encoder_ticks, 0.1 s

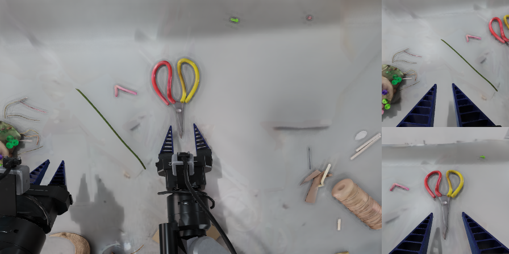R joints -23 -3 40 -89 35 54 -35, 490 -4 36, 87 8 -48, 9 -100 0, 54. L joints -22 51 -11 -126 37 87 53, 430 258 138, 57 -4 -82, -7 -100 0, 29. Camera 571 -5 762, -11 -2 -99, 0 -100 2
1789,2013,2506,1037,2443,2666,1654,54,1802,2626,1921,618,2474,3042,2653,29

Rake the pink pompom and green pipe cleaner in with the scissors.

1771,1996,2532,1053,2438,2671,1685,54,1809,2635,1934,619,2484,3039,2658,30
